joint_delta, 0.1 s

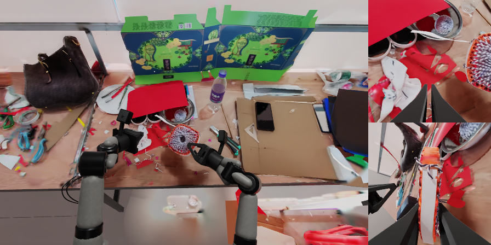R joints 17 -20 -4 -119 38 66 -2, 570 39 117, 67 70 -24, 20 -48 -85, 21. L joints -9 27 10 -116 18 68 -39, 612 229 140, 63 -48 -61, -44 -87 22, 5. Torso joints 600. Base. Camera 247 97 790, 54 -4 -84, -4 -100 3

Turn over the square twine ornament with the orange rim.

R546346559538564567596487 L500500500500500500500499
